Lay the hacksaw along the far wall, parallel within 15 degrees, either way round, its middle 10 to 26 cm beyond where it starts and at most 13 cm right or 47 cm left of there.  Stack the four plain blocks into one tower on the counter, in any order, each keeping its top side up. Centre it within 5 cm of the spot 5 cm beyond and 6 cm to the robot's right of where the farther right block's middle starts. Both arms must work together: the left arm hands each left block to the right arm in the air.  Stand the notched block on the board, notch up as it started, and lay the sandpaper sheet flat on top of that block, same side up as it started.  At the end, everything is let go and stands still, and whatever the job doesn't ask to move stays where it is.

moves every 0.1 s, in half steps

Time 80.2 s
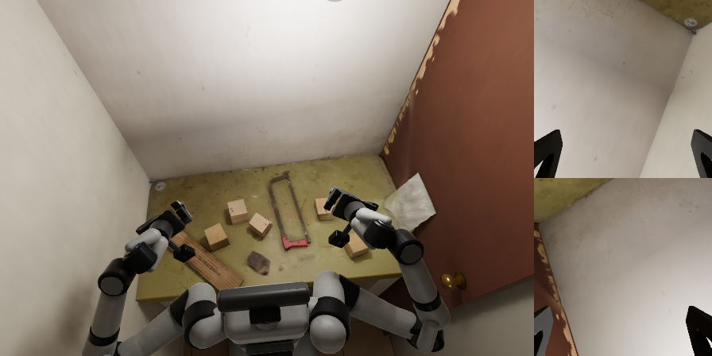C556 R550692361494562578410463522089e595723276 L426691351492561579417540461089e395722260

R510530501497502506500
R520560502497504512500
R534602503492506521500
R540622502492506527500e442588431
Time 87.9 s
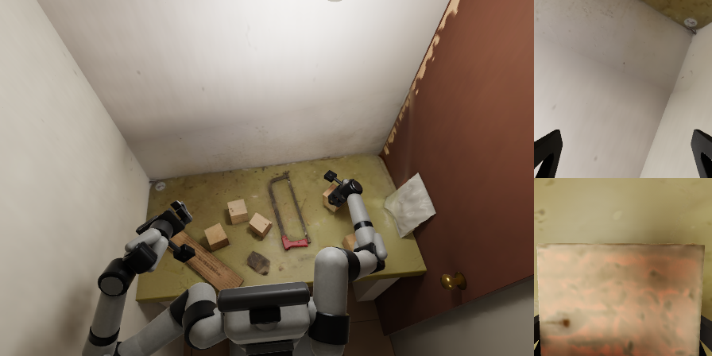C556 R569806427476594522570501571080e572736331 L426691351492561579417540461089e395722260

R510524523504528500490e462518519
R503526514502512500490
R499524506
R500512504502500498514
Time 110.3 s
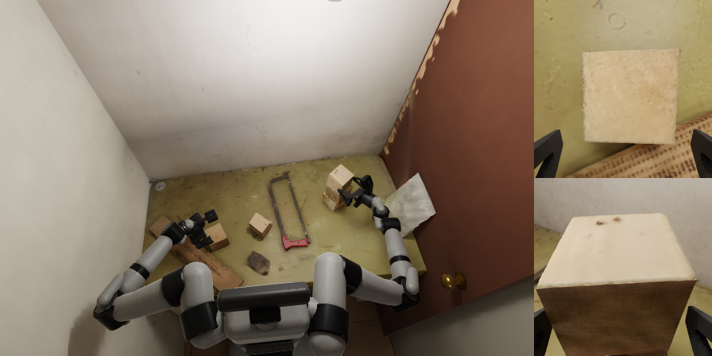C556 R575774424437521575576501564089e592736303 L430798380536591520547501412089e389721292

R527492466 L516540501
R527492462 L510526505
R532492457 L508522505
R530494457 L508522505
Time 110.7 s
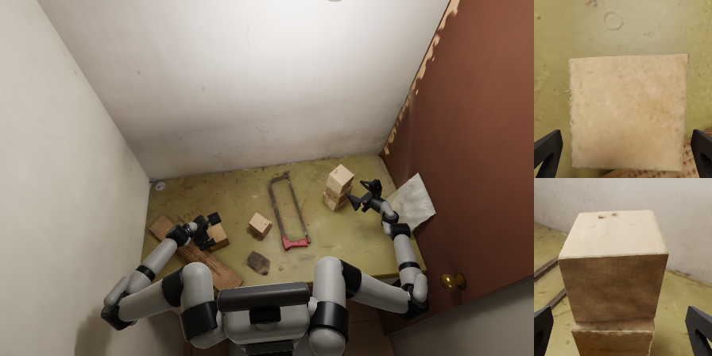C556 R582771417437520575577501564089e595733297 L432804381536591521547501412089e391726292

R526498460 L506522503500502500500
R510502475 L508522503
R499504488 L508520503498504498500
R492498497 L508522501
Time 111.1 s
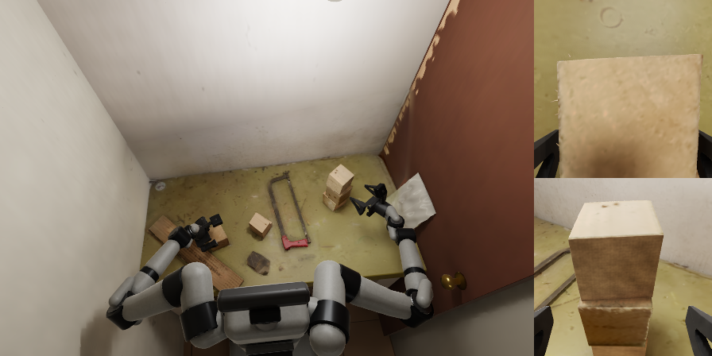C556 R585771413437521575577501564089e596732293 L433809381537591520546501411089e393729293

R496496500 L508518503
R498496500 L506510503500502500473
R496496500 L504502500500502500473
R496498500 L500498500500500500483
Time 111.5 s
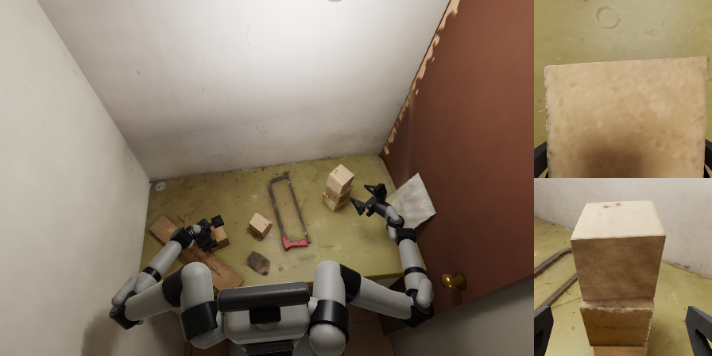C556 R584771413437521574576501565089e597732293 L434811381537591520545501411078e394731293

L500496502500500500484
L500496500500500500484
L500498500500500500484
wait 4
R477486490500494500500 L502470500
R454470480500486500500 L504440500
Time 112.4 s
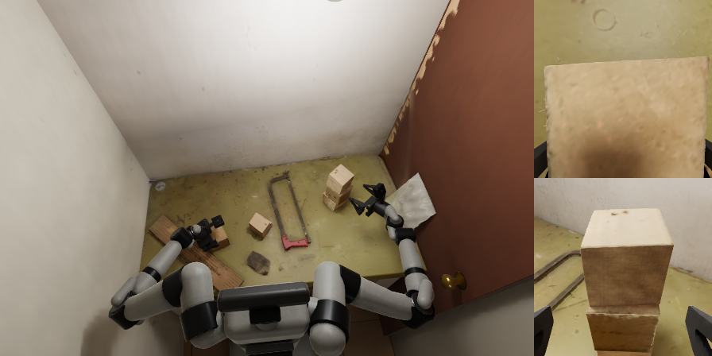C556 R582768412435520573574500567089e597731292 L435809380538591518545499411078e393729294

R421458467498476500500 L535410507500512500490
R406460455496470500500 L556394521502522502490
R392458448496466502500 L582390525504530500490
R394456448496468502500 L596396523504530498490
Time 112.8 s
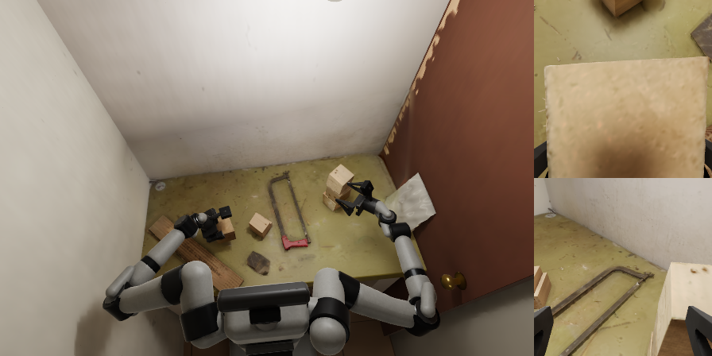C556 R563757404421520558559500580089e598730287 L446790382539591512532499405076e392722299

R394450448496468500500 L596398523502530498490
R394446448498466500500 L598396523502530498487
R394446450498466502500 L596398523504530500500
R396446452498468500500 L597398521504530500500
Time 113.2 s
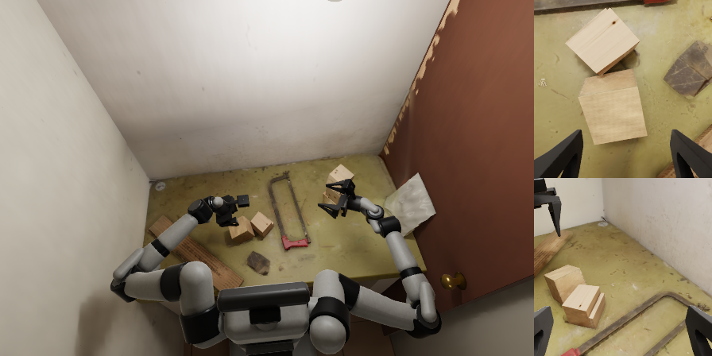C556 R541746394410520538539501592089e598729286 L465771386542591504511499401060e396719309

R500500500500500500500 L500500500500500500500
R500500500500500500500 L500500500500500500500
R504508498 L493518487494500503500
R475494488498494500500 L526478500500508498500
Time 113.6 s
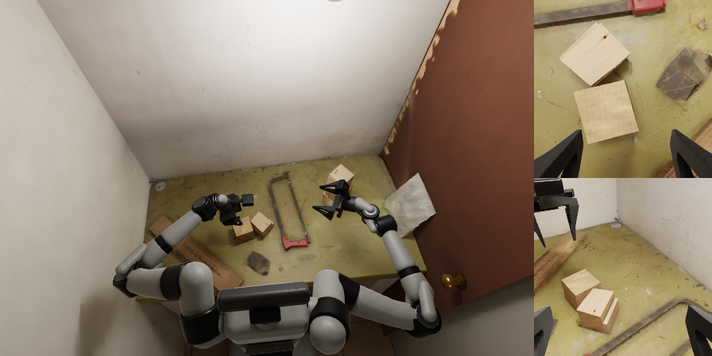C556 R538745392409521535536502593089e598729286 L468769385542591502508498400060e397718312

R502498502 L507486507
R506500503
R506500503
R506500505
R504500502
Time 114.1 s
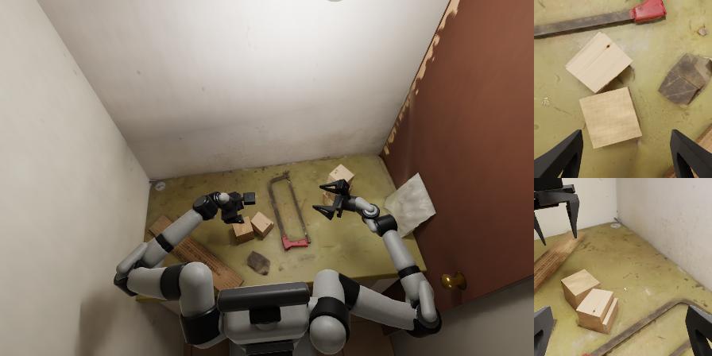C556 R538745393409521536537502593089e598729286 L469768386542591502508499400060e398718313

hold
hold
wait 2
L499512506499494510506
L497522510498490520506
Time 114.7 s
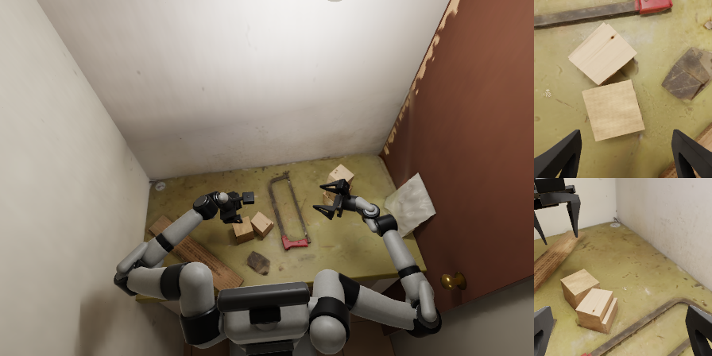C556 R538745393409521536537502593089e598729286 L466770387538593503511499401063e399717314

L501534514495486532514
L506534519494482540511
L504534524496480542516
L508530527496482540511
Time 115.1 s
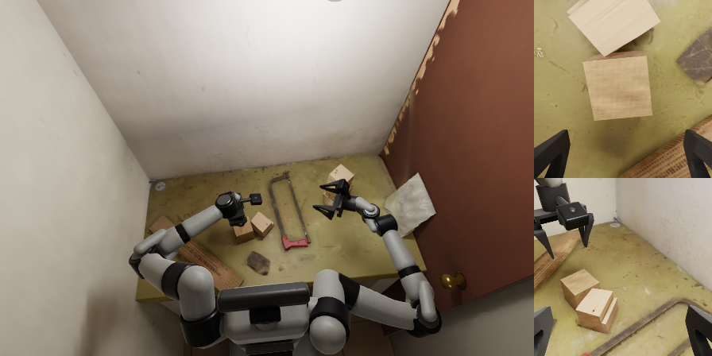C556 R538745393409521536537502593089e598729286 L465779390511599501525498403081e408715325

L508534523497486534511
L511538517497490528506
L513530509499496514500
L510524503
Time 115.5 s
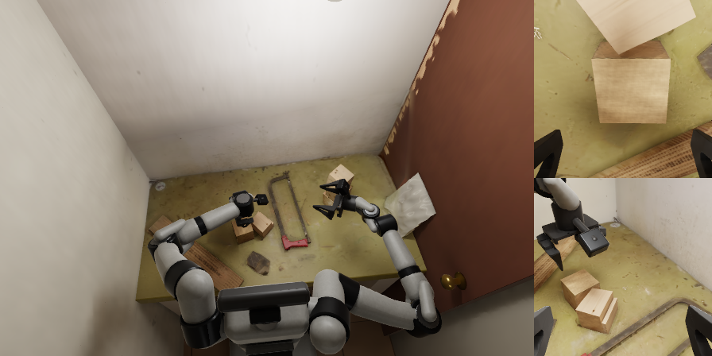C556 R538745393409521536537502593089e598729286 L466786393496600499531500405088e418714333

L508520501
L502526500
L502516502
L506504503
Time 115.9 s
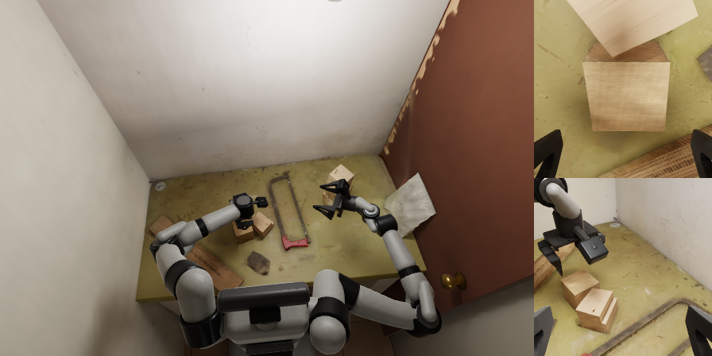C556 R538745393409521536537502593089e598729286 L465790391496600497532498405088e419717333

L506498505
L506498505
L506498505
L504498504
L502498502
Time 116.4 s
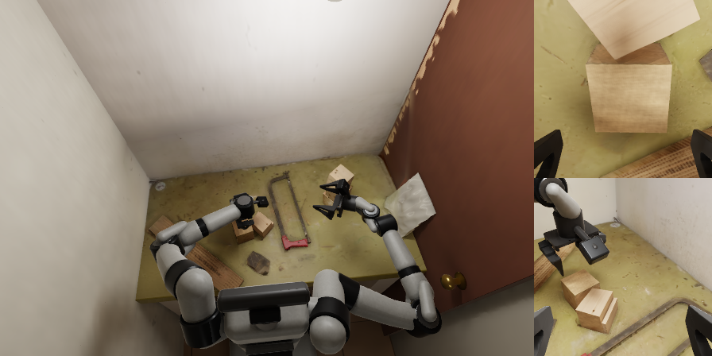C556 R538745393409521536537502593089e598729286 L466790392496600498532500405088e419717333

hold
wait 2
L502526498
L505554494
L507570489
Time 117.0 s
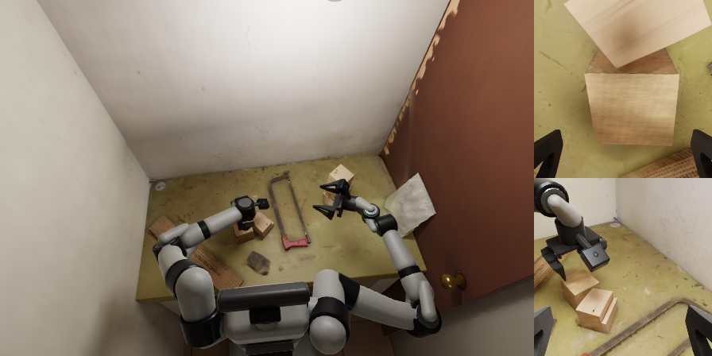C556 R538745393409521536537502593089e598729286 L466796392495600500531501405088e420720332

L505566488
L506546497
L506530501
L504524502500498500500
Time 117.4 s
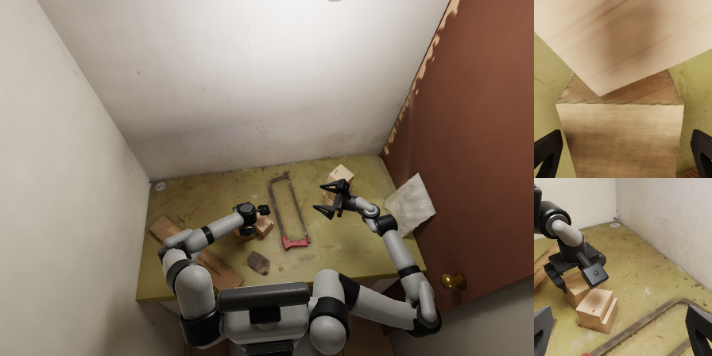C556 R538745393409521536537502593089e598729286 L467805391495600499531500405088e422726331

L502526504
L504528502500496500500
L504528502
L504526502498496500500
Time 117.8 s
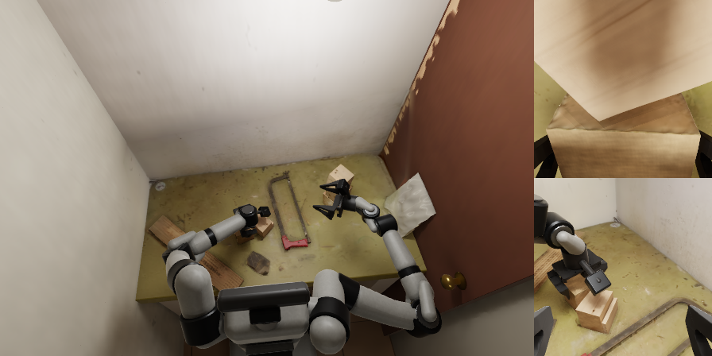C556 R538745393409521536537502593089e598729286 L467810391494600499533501406088e425729331

L504524502
L504514502500498498473
L504506500500500498473
L500502500500500498483
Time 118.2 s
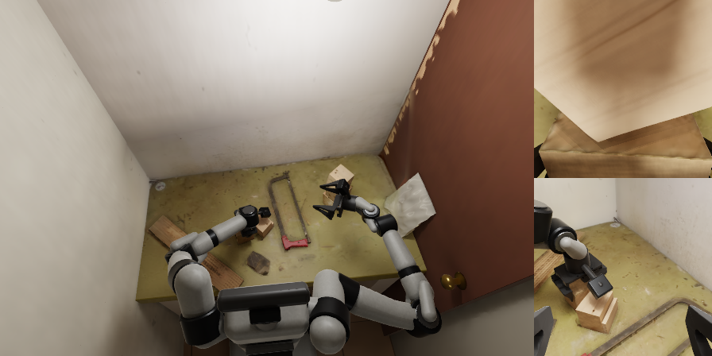C556 R538745393409521536537502593089e598729286 L467812391494600498534500406078e426730331

L500502500500500500484
L500502500500500500484
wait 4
R492496497502496500500 L496472500
R486492497502492500500 L490442497
R476484494500488500500 L486410499
R471480491500486500500 L478398500
